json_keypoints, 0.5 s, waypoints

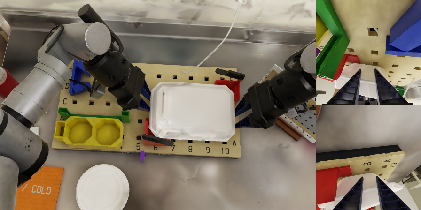R 398 -212 71, -22 44 -87, -98 -8 20, 29. L 433 22 69, -21 -51 -83, 98 -8 -20, 30. Camera 149 13 857, 34 -2 -94, 5 -100 3
{"right": {"points": [424.2, -264.8, 175.9, 422.5, -209.7, 66.5, 374.3, -213.8, 76.3]}, "left": {"points": [458.7, 82.9, 169.0, 457.8, 19.5, 64.1, 408.6, 23.7, 74.0]}}

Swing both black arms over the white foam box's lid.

{"right": {"points": [424.2, -272.0, 186.6, 423.0, -217.1, 77.0, 374.2, -220.8, 87.1]}, "left": {"points": [461.8, 89.5, 179.6, 461.1, 25.7, 74.9, 412.4, 29.6, 84.8]}}
